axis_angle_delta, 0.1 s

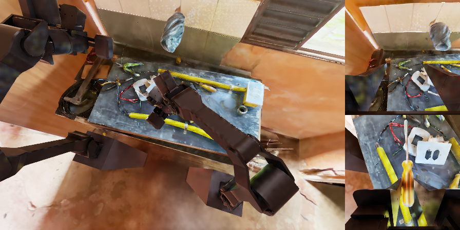R 246 52 86, 16 43 -89, 95 -32 1, 22. L 350 303 273, 76 1 -65, 0 -100 -1, 86. Camera 37 -59 645, 32 10 -94, 28 -96 0

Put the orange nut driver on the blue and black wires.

right position: -0.6 7.5 0.2; rotation: 0.15 -0.10 0.98 3.8; gripper: 0.0
left position: 0.0 0.0 0.0; rotation: -0.66 -0.75 0.10 0.1; gripper: 8.6
